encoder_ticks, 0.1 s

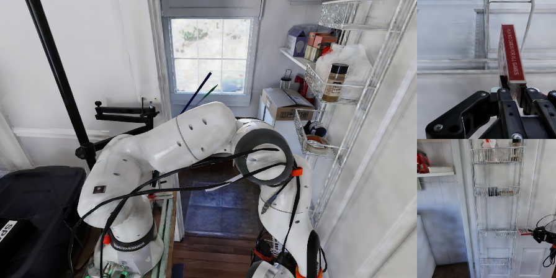R joints 3 62 -20 -122 130 74 -80, 572 43 -43, 71 70 1, -1 -1 100, 14. Camera 185 -378 661, 6 84 -53, 100 -7 1
2082,2759,1818,664,3530,2889,1143,14

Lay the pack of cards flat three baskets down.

2085,2751,1815,659,3525,2893,1145,0
